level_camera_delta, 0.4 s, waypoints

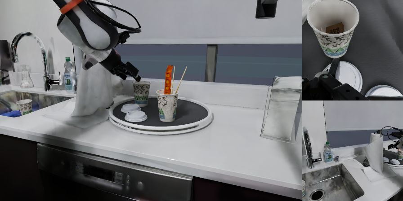R -77 142 825, 55 65 52, 71 -5 -70, 83. Camera 310, 0 27 96, 100 0 0

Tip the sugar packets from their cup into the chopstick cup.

R495538556511491497500
